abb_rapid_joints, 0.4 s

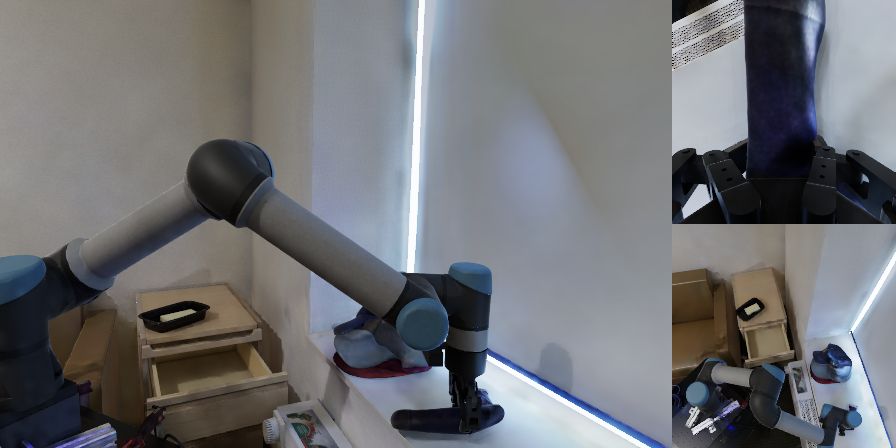R joints -248 -31 64 -123 -90 -185, 417 -685 70, 0 0 -100, 89 45 0, 41. Camera -384 -817 548, 88 45 -13, 45 -89 2
MoveAbsJ [-248.3,-31.4,64.5,-122.7,-90.0,-184.8], vmax, fine, tool0;
g_MoveTo 41.0;

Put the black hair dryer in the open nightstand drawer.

MoveAbsJ [-248.8,-42.8,76.4,-123.3,-90.0,-185.3], vmax, fine, tool0;
g_MoveTo 1.9;
